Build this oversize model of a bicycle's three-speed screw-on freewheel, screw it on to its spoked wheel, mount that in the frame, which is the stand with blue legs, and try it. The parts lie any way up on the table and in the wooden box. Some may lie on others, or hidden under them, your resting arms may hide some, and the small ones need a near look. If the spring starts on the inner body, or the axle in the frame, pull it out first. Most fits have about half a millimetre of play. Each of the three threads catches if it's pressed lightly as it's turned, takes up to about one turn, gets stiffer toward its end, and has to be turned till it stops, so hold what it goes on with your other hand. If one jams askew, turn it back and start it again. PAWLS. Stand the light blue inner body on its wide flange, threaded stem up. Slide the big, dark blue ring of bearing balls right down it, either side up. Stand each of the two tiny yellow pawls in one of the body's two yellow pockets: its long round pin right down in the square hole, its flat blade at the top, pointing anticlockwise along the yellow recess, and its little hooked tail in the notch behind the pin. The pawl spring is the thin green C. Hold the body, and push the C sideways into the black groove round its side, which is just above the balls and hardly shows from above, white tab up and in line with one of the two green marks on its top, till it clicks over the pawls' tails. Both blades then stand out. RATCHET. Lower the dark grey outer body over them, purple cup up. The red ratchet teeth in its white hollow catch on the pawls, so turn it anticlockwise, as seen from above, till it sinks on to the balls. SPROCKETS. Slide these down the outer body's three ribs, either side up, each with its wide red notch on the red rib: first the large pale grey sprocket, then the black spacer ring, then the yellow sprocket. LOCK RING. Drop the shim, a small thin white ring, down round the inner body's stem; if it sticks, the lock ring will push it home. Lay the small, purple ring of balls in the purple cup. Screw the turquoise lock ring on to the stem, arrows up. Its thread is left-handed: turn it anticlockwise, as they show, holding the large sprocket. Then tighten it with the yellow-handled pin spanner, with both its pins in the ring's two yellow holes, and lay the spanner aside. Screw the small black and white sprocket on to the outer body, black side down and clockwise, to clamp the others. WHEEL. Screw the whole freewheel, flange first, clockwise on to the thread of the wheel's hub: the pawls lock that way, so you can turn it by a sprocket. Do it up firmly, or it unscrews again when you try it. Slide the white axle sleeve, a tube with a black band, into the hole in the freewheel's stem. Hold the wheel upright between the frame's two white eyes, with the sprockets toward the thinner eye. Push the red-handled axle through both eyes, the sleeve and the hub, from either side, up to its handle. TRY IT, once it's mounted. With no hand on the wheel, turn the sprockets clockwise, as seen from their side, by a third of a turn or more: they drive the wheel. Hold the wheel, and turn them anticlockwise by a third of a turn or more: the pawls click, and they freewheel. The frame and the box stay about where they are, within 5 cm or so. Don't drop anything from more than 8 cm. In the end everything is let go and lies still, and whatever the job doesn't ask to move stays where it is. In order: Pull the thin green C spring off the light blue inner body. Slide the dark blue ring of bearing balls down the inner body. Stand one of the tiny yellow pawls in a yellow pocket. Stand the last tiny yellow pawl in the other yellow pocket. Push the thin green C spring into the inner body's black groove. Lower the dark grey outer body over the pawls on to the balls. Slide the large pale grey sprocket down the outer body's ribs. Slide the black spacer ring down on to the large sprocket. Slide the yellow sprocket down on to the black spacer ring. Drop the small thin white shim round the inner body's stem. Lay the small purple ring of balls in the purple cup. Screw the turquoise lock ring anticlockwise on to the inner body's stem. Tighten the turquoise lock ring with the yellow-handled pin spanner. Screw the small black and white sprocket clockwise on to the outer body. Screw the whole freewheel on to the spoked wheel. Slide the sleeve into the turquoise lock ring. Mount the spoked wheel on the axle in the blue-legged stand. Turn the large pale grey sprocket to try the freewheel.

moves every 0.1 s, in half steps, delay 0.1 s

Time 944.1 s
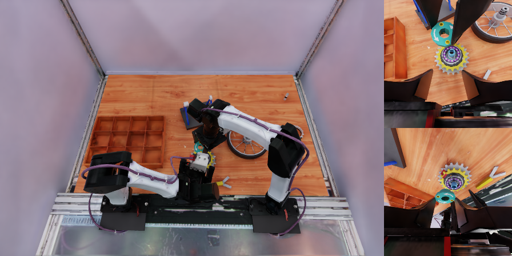C559 R507708348498600507557507418053 L504719332517542589597508477083

R514506472478506491490 L519464515530484477500
R512508476482506493490 L520472513527486479500
R510510480482506493490 L517478509524488482500
R510508480484506495490 L517476509521490481500
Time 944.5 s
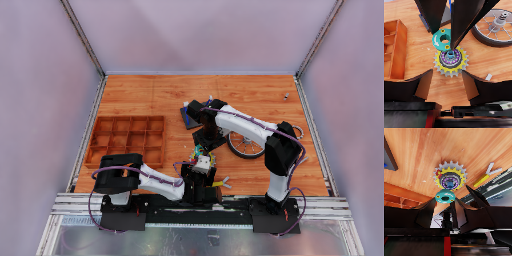C559 R508709346500600501555501417053 L505721333515536592598508481083

R511510481482504493490 L519472508521490481500
R511510481485504494490 L519474508521490481500
R513512480484504492490 L516476508521492484500
R513508480485504494490 L518470507519492483500
